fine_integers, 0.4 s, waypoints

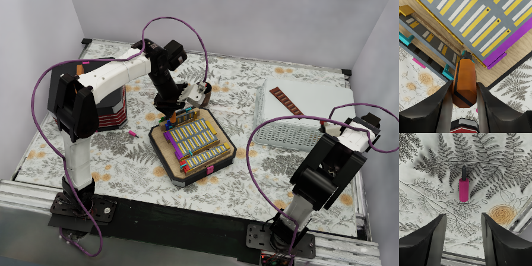R 216 -444 70, 20 6 -98, 31 -95 0, 33. L 309 81 154, -6 -38 -92, -99 14 1, 20. Camera -328 -114 988, 56 9 -82, 17 -98 1
21552,-44422,6965,-30527,-4922,-3223,3331,30892,8149,15380,18526,-21263,3603,1990

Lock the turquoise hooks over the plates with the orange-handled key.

21553,-44430,6969,-30537,-4951,-3213,3420,31072,8188,15247,18565,-21324,3607,0
